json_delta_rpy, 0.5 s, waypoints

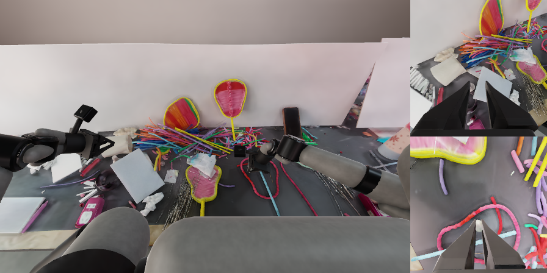R 419 -124 32, 5 27 -96, 99 -17 0, 10. L 420 394 204, 65 -31 -69, -42 -91 1, 30. Base. Camera 66 61 592, 70 0 -71, 0 -100 0

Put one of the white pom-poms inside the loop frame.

{"right": {"position": {"x": 0.0, "y": -6.0, "z": -14.0}, "rotation": {"roll": 0.0, "pitch": -0.6, "yaw": -0.1}, "grip": 0.07}, "left": {"position": {"x": 0.5, "y": -0.1, "z": 0.1}, "rotation": {"roll": -0.2, "pitch": 0.1, "yaw": -0.2}}}
